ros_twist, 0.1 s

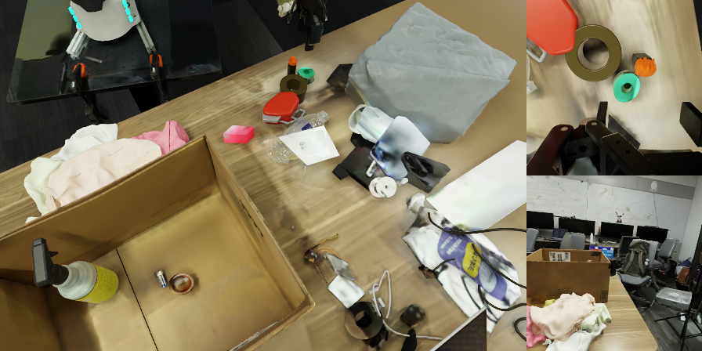R 222 555 156, 0 -2 -100, -100 -4 0, 66. Camera 931 320 797, -45 8 -89, 17 99 0

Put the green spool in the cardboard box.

twist: {linear: {x: 0.002, y: -0.001, z: -0.115}, angular: {x: 0.03, y: 0.03, z: 0.03}}
gripper: {position: 0.066}
